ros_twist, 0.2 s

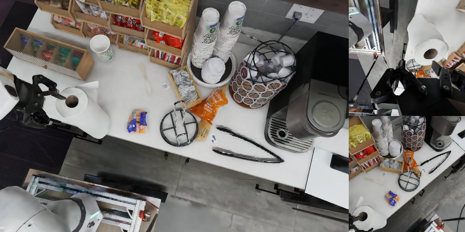R 317 46 528, 5 -34 -94, 99 14 0, 71. Camera 199 -334 1177, 27 6 -96, 23 -97 0

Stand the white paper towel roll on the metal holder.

twist: {linear: {x: 0.016, y: 0.003, z: -0.035}, angular: {x: 0.00, y: 0.00, z: 0.00}}
gripper: {position: 0.070}
